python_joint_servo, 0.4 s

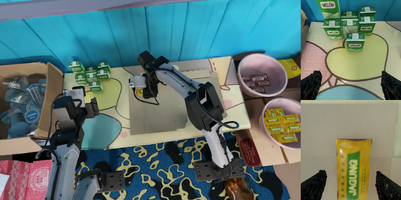R joints 31 134 109 -57 -15 -58, 395 22 23, -2 28 -96, 100 -2 -3, 64. L joints 6 61 38 -17 4 4, 326 278 149, 76 0 -65, 0 -100 0, 79. Camera 33 24 872, 35 -2 -94, -10 -99 -2
right.servo_j([0.534, 2.344, 1.910, -1.003, -0.257, -1.005])
right.gripper.move(0.064)
left.servo_j([0.106, 1.066, 0.661, -0.302, 0.071, 0.061])
left.gripper.move(0.079)

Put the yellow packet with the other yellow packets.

right.servo_j([0.533, 2.348, 1.872, -0.944, -0.261, -1.005])
right.gripper.move(0.056)
